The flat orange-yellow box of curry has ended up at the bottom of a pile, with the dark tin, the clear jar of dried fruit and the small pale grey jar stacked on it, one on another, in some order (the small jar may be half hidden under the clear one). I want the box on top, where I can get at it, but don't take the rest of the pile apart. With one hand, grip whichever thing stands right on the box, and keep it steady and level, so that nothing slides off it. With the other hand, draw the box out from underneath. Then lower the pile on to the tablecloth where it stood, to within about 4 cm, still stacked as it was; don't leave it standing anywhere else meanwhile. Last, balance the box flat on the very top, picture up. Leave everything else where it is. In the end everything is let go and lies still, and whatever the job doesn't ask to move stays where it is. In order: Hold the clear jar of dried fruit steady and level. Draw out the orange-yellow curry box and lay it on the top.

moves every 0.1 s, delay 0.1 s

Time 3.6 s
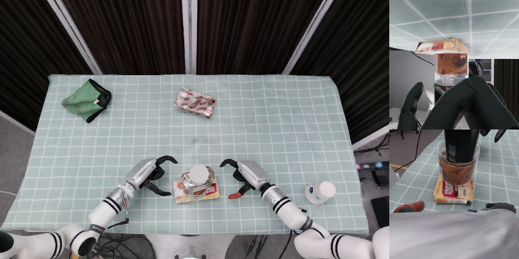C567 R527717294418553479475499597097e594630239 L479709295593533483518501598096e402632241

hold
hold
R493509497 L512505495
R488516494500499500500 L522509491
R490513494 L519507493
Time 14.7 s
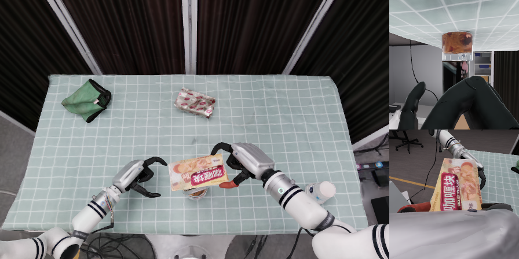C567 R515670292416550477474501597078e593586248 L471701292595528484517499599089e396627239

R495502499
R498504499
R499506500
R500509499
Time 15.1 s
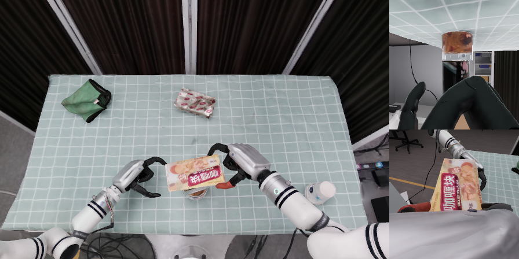C567 R513671292416549477474501596078e592588250 L471701292595528484517499598089e396627239

R502507500
R502504500
hold
hold
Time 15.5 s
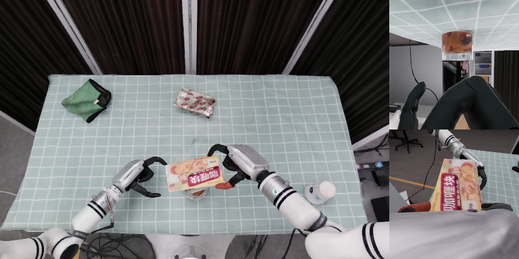C567 R513672292416549477474501597078e592589250 L471701292595528484517499598089e396627239

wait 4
R500501499500500500523
R500501499500500500523
R500500500500500500519
R500499500500500500506
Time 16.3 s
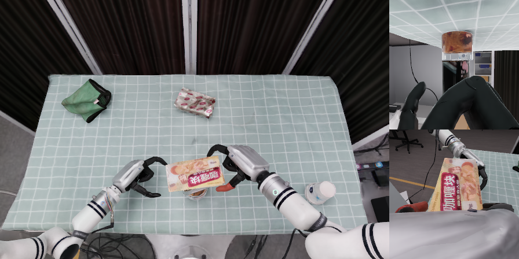C567 R513673292416549477474501597089e593589250 L471701292595528484517499598089e396627239

hold
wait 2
R505495501
R510490503
R521481507
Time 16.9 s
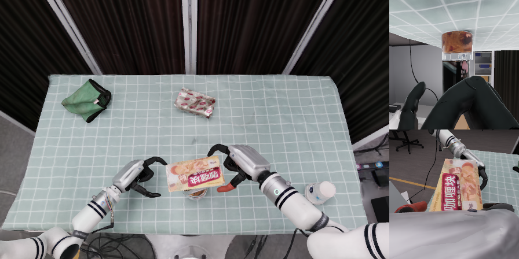C567 R516670292416548476474502596089e595585247 L471701292595528484517499598089e396627239

R528474508
R530474509
R527478509
R516488506
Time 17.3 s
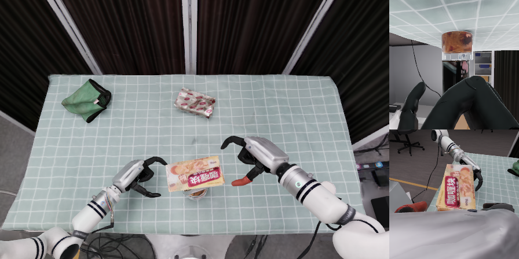C567 R524661295415548476474502597089e598578241 L471701292595528484517499598089e396627239

R508497503
hold
hold
hold
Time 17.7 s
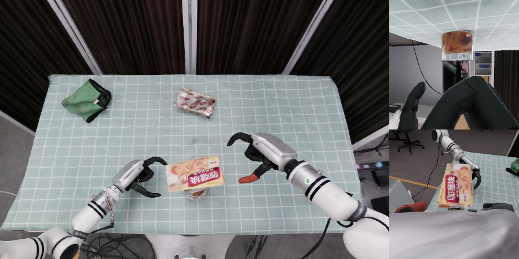C567 R526660295416549477474501597089e599575238 L471701292595528484517499598089e396627239

hold
hold
hold
hold
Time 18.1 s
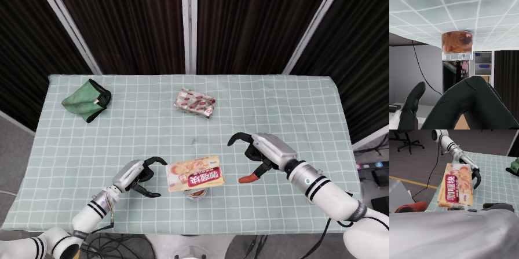C567 R526660296416549477474501597089e599575238 L471701292595528484517499598089e396627239

hold
hold
hold
hold
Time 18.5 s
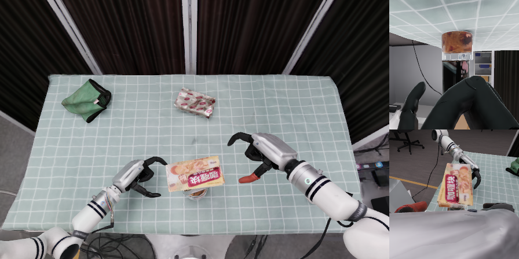C567 R527660296416549477474501597090e599575238 L471701292595528484517499598089e396627239

hold
hold
hold
hold
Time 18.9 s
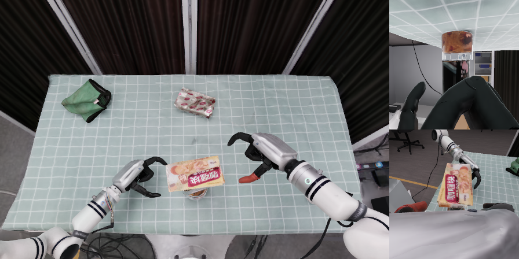C567 R527660296416549477474501597090e599575238 L471701292595528484517499598089e396627239

done
